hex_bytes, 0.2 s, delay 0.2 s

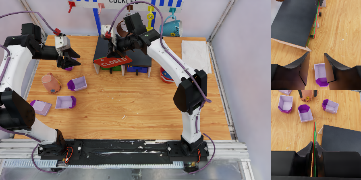R -116 603 492, -90 44 2, -6 -17 98, 5. L -253 608 468, 86 43 27, 22 15 -96, 34. Camera 855, 1 89 46, 100 -2 0

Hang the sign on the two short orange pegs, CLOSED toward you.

8047FE805800800800FFF81481F88980B8227EF98A
